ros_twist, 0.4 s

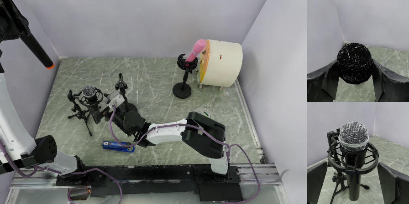R 254 211 240, 64 74 23, 76 -64 -4, 84. L 349 393 535, 97 19 -16, 20 -98 0, 50. Camera -124 6 855, 52 -3 -85, -2 -100 2

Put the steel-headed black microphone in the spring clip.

right_twist: {linear: {x: -0.001, y: -0.001, z: 0.001}, angular: {x: 0.00, y: 0.00, z: 0.00}}
right_gripper: {position: 0.084}
left_twist: {linear: {x: 0.000, y: 0.000, z: 0.000}, angular: {x: 0.00, y: 0.00, z: 0.00}}
left_gripper: {position: 0.007}
